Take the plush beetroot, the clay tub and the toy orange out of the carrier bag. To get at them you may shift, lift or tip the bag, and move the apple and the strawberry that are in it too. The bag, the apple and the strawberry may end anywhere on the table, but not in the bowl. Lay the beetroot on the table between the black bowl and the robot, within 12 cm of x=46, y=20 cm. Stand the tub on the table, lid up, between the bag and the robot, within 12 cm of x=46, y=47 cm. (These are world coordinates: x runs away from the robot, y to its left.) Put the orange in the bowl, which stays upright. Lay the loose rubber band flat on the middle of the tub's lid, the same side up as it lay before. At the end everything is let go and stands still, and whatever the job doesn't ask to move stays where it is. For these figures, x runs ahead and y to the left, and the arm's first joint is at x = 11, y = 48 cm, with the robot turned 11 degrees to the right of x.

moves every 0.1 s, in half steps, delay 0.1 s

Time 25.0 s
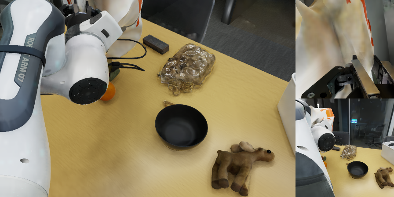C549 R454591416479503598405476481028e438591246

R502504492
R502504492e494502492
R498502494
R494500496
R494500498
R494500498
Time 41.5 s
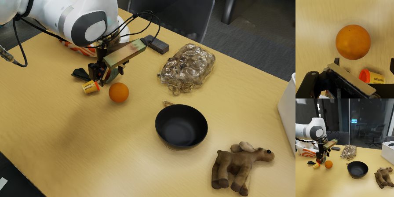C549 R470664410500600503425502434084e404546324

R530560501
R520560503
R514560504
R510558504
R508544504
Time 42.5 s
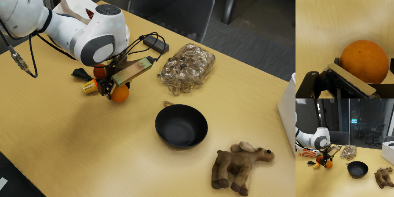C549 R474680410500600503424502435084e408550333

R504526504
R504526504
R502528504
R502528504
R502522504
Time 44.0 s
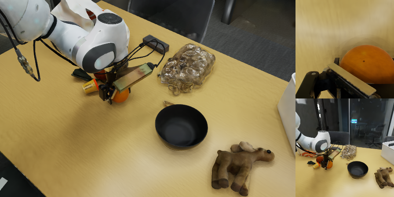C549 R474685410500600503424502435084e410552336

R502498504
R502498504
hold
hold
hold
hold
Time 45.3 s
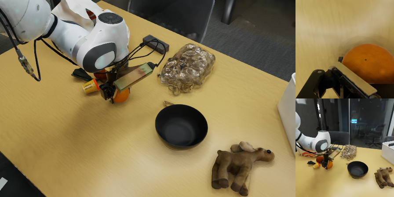C549 R474685411500600504424502435073e410552336

R500500496498500500460
hold
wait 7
R502478498
R502456498
R502416498
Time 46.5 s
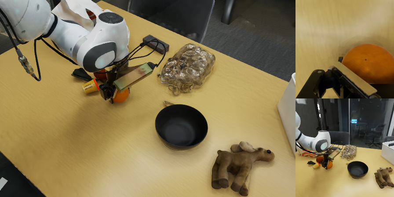C549 R474684410499600502424501435073e410551334

R502380496
R515358483
R527350471504506498490
R539378457502522498490
R546410448500536500490
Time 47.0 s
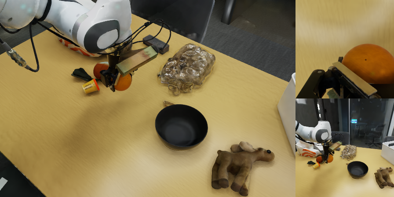C549 R479663408499600503423501436073e407548327

R556446442500546500490
R564470442498548500490
R551486456498538498490
R553492458498536498490
R557496458498538498490
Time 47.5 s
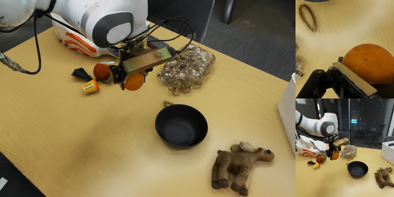C549 R490656397499600503410500457073e407546321

R555498462498536498490
R565500456498538498490
R570502454498540500490
R565502460498536500490
R569502460498538500490
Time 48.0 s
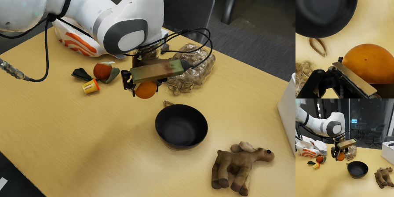C549 R501655387500600502403500477073e410546321

R571502462498540500490
R563504470500538500490
R567504468500540502490
R565504468502540502490
R561504472502538502490
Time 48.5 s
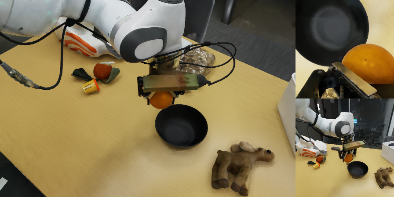C549 R512655378500600500400500497073e414548323

R557504474502534502490
R549502482502530502490
R542502489502526500490
R536502493502524500490
R526502501504518500490
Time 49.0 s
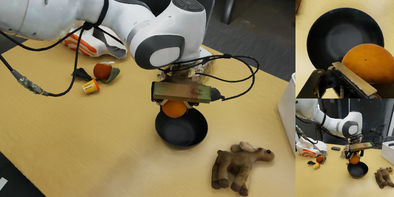C549 R521656371500600499401500514073e418550325

R522502503504516502490
R520502503504514502490
R520502501504514502490
R520502501504514500490
R520502501502514500490
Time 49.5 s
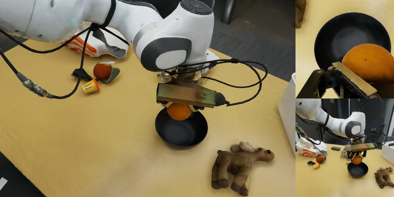C549 R525656368500600499402500521073e420551326

R518500503502514500490
R514500508504512500490
R510500510504508500490
R506502510504508502490
R504502512504506502490
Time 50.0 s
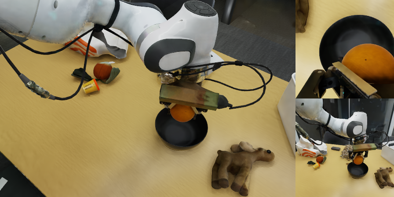C549 R526656367500600499403500524073e420552326

R504502512504506500490
R504500512504506500490
R504500510
R504500506
R504502504
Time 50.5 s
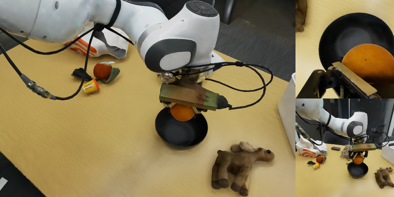C549 R527656368499600500404499526073e421552327

hold
hold
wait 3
R502522500
R502544500
R504572498
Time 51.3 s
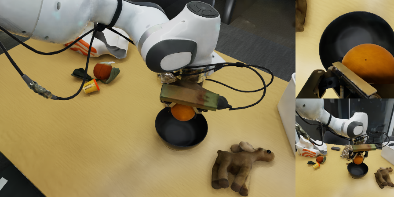C549 R527657369499600500404499527073e422554328

R504592496
R502574496
R502568496
R500558498502494500490
R498540500504494500490
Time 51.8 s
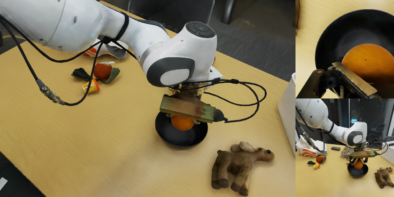C549 R528671368499600499404500529073e425557332

R496540500504494500490
R494538500504492500490
R494538500504492500490
R492532500504492500490
R492528500504494500490
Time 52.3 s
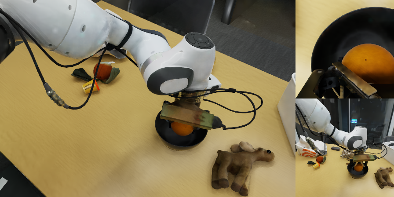C549 R529677368499600499404500529073e427559334

R492526500504494500490
R492524500504492500490
R492524500504492500490
R492524500504492500490
R492522500504494500490
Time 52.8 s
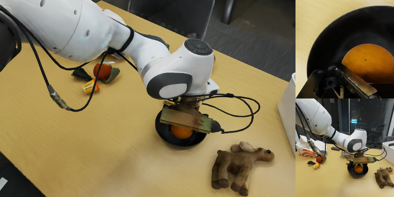C549 R529681368499600499404500529073e429561335

R492516500504494500490
R492510502504494500490
R492506502504492500516
R492504502504492500516
R494504502504492500516
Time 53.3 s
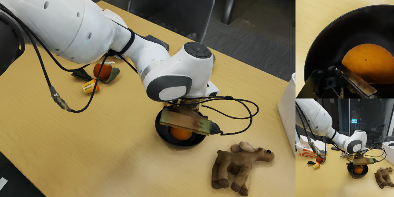C549 R529683368499600499404500529079e429561336

R494504500504494500509
R492504500
R492502498
R492498500
R494494500
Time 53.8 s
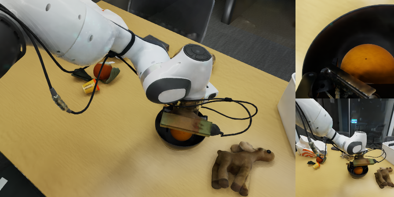C549 R529684368499600500404499527088e429561335

R494492500
R496492500
R496494500
hold
hold
